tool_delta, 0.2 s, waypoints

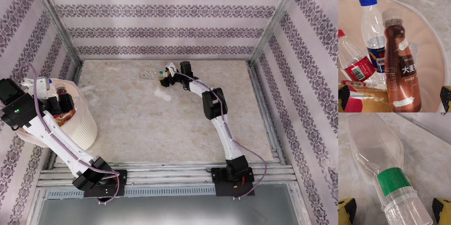R -16 933 797, -81 38 44, 49 2 87, 78. L -416 600 372, -17 75 64, 96 -1 27, 92. Camera 950, 2 87 49, 100 -2 0

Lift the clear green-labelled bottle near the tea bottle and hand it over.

R505504509497502500499 L500500500500500500501
